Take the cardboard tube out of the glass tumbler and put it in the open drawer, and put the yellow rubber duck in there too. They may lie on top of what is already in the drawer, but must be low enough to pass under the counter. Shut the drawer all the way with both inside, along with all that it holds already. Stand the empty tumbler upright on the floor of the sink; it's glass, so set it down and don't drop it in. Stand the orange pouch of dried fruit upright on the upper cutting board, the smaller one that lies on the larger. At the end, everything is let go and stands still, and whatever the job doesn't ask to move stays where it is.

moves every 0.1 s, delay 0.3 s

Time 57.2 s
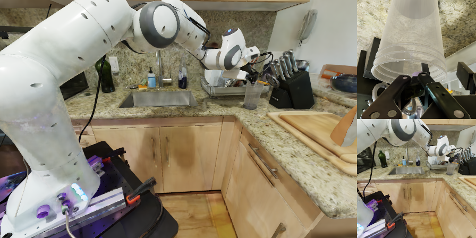C528 R606554465557575535444505582045e476492375

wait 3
R499500499500501500460
R499500499500501500460
R499500499500501500460
R499500499500501500468
R499500499500501500477
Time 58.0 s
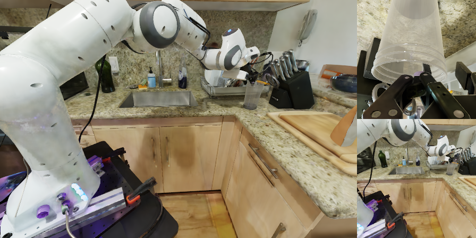C528 R606554465557575535444505582037e476492375

R499499499500500500486
R499499499500500500492
R499499499500500500492
R499499499500500500492
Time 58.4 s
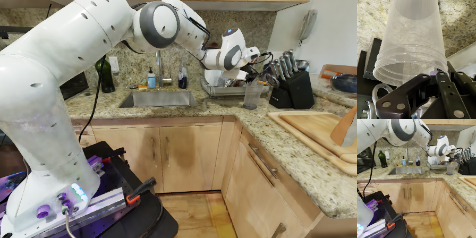C528 R606554465557575534444505582008e476492375

hold
hold
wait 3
R500487500
R500475500
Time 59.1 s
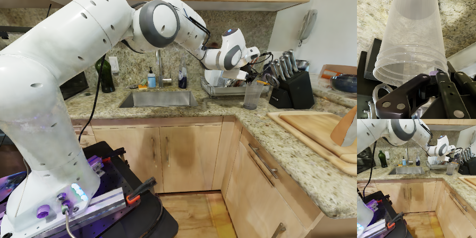C528 R606554465557575534444505582008e476492375

R495456500
R489442500
R462450499499496500492
R438464497498493500492
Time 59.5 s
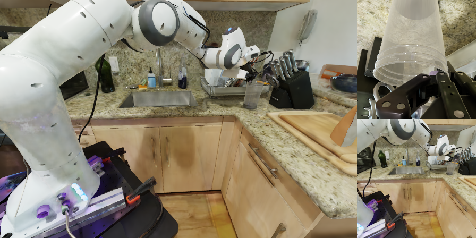C528 R606551465557574535444505583008e475490374

R416482495497490501492
R402493493497488501492
R395501489497487501492
R392507485497487501492
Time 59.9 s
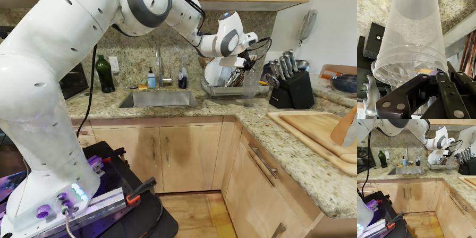C528 R597537467557573538441504581008e469478372

R392509485496486501492
R394504488497486500492
R398496498498486499492
R403492506499486498492
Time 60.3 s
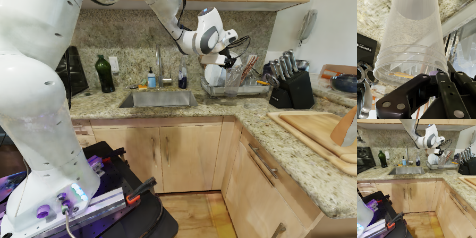C528 R569536468551574543433504574008e454460367

R408491519500486498492
R414491529501486498492
R423492541502487498492
R430493551502487498492
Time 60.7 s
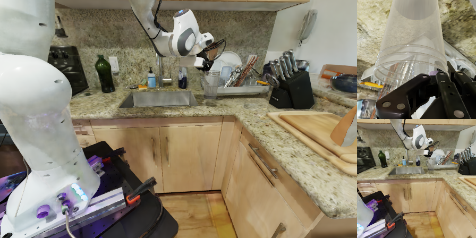C528 R537540469544576548423505563008e442449359

R435494560502488498492
R439495566503488498492
R450512563503490498492
R461528561503491498492
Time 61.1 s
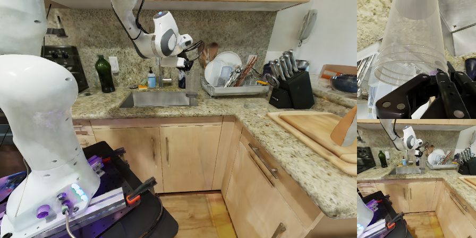C528 R510541479536576554414505551008e434446358

R483554548503495498492
R499572538503497498492
R509579530503499497492
R513579527503500497492
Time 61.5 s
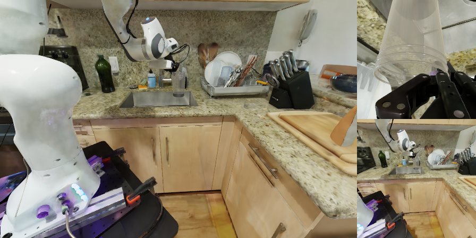C528 R491544490530576557409504541008e431447362

R513567527503500497492
R512556528504500498492
R511539528504500498492
R511527527504500498492
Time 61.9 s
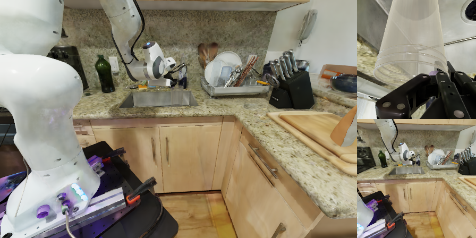C528 R488569493528577557408505539008e434457375

R511512526504501498492
R510502525504501498492
R509497524504501499492
R508495523504501499492
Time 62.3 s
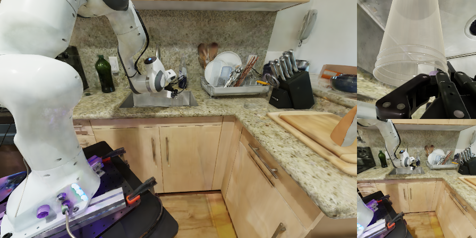C528 R488586493528577557408506538008e436467385

R508496522504501499492
R508497521503501499492
R508497519503500499492
R506496516
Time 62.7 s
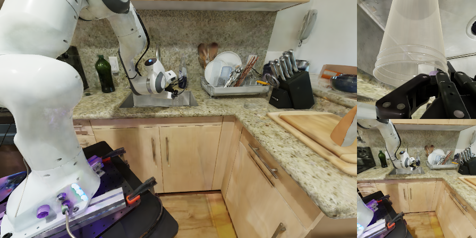C528 R489587495529576558408506539008e436469386

R505495512
R503495507
R502496502
R501497499
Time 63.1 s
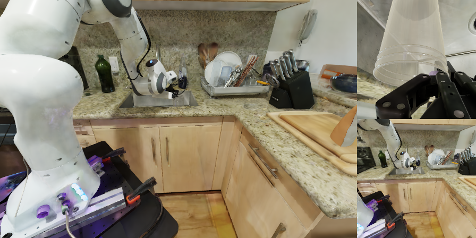C528 R490587498530575559408505539008e437471388

R500499498
R500499497
R500499497
R499499497
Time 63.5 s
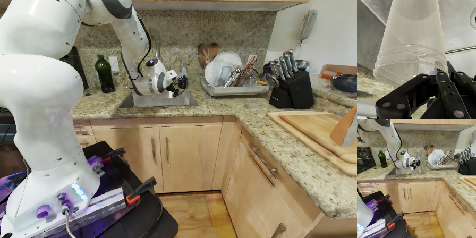C528 R491586500530574560408505539008e437472388

R498499498
R497499498
R497499498
R498499498
R498499498
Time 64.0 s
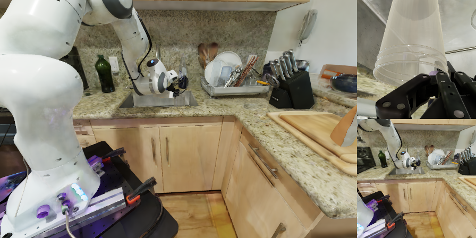C528 R492587500530574560408506539008e437472388

R498505498
R498511498
R498516498
R499520500
R500521501
R501520502
R502514504
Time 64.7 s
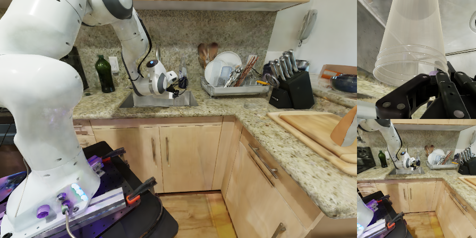C528 R491588499530575560408505539008e437472388

R503509505
R503505506
R503503507
R503503507
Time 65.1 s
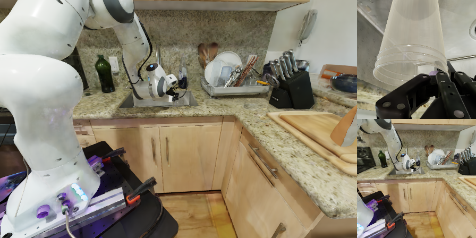C528 R490593498529575559408505539008e438475390

R503503506
R503503506
R503503505
R502503503
R502501502
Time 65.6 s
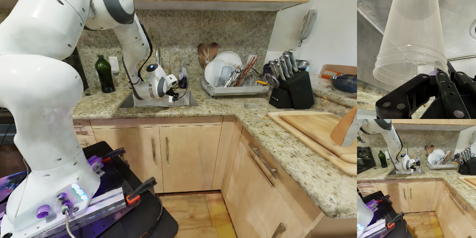C528 R490593499529575560408505538008e438475390

hold
hold
hold
hold
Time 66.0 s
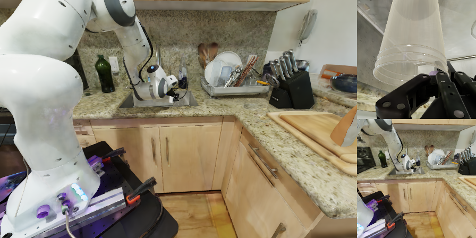C528 R491594500530574560408505539008e438477391

hold
hold
hold
hold
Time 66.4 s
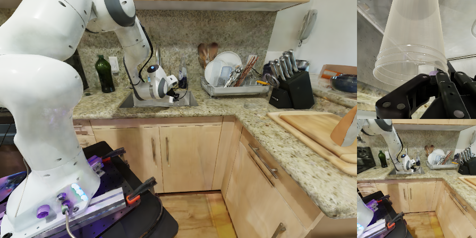C528 R491594500530574560408505539008e438477391

hold
R499499498500500500540
R499499498500500500540
R499499498499500500540
R499501497499500500540
R498490496499500500540
R497479494499500500540
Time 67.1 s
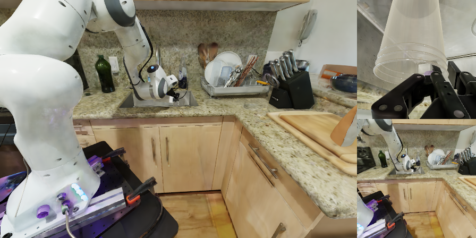C528 R491593500530574561408505539023e438477391

R494459488499500500540
R491444480498500500532
R485436468496500500524
R480434458495500501515
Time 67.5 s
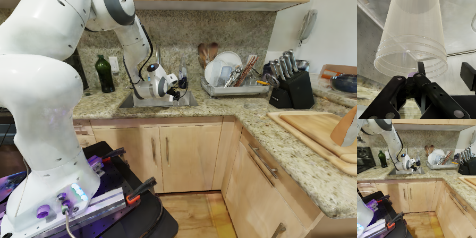C528 R491590501530573562408505539059e438474390

R478443454495500501506
R479452453495500501500
R483467459496500501500
R487477466496500501500
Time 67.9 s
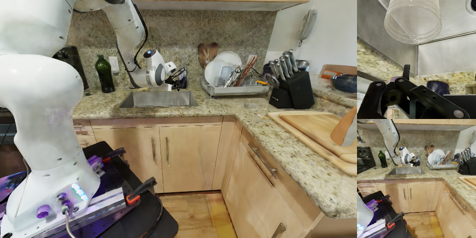C528 R489571497530572563408505539088e434462381

R491489475496501501500
R495497482497501500500
R497502488497501500500
R498504491
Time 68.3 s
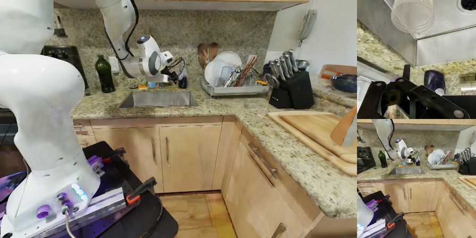C528 R485559490530572562408504539088e430452370

R499503493
R500502494
R500501495
R499500496
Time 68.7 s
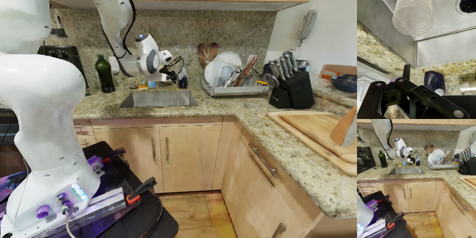C528 R484558487530573561408505539088e429450367

R500499498
hold
hold
hold
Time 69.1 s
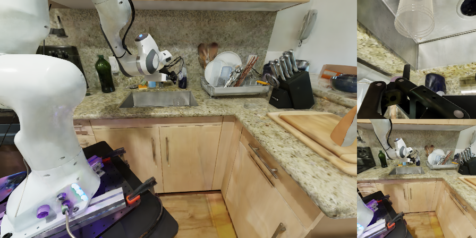C528 R484559485530574560408505540088e428450367

hold
hold
hold
hold
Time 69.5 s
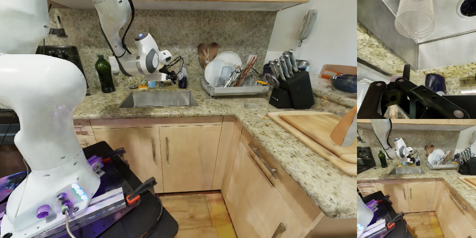C528 R484558485530574560408505539088e428449367

hold
hold
hold
hold
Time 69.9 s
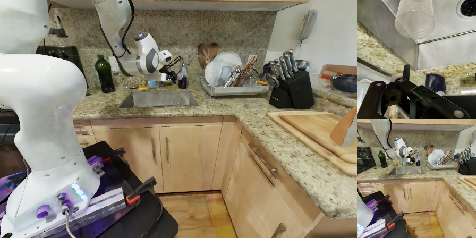C528 R484558485530574560408505539088e428449367

hold
hold
hold
hold
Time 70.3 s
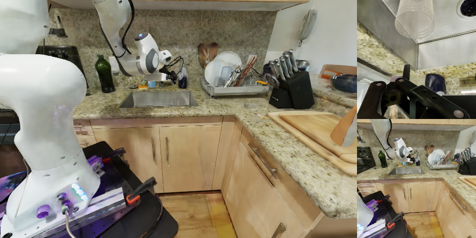C528 R484558485530574560408505539088e428449367

done
